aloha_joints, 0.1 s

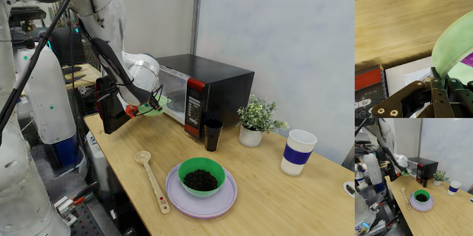R joints 0 12 13 -130 -104 174 130, 569 204 136, 60 9 -80, 22 94 26, 7. Camera 58 -473 572, 59 63 -50, 73 -68 1
[0.002, 0.210, 0.233, -2.272, -1.808, 3.046, 2.271, 0.08]

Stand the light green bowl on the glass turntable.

[0.042, 0.238, 0.236, -2.249, -1.604, 2.927, 2.202, 0.00]
